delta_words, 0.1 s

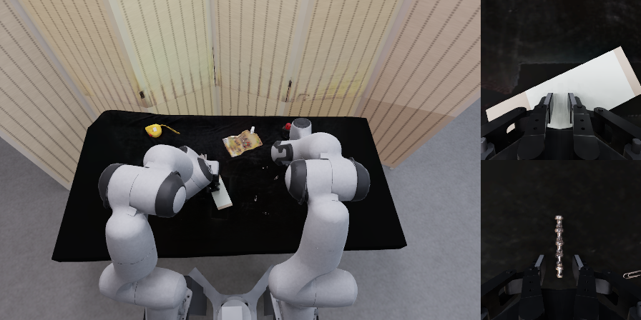R 265 1246 656, 7 99 -10, -81 0 -58, 35. L -121 1242 558, 36 93 0, -5 2 -100, 20. Camera 1268, 0 87 49, 100 1 0

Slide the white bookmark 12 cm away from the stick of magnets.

R tipaway 0 close 1 L left 55 down 9 near 9 tipnear 1 tipleft 1 close 1
